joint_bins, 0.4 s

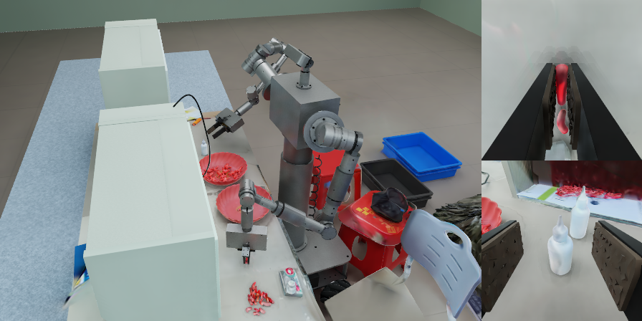R joints 38 -65 -102 -136 -66 16 99, 257 -387 111, 89 23 -39, 24 -97 -1, 48. L joints 70 106 -92 -108 -10 121 -83, 368 417 21, -1 -1 -100, 89 -45 0, 7. Camera 780 1471 1255, -28 -77 -56, -94 35 0

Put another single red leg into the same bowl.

128 128 128 128 128 128 128 155 113 131 150 100 118 165 137 0
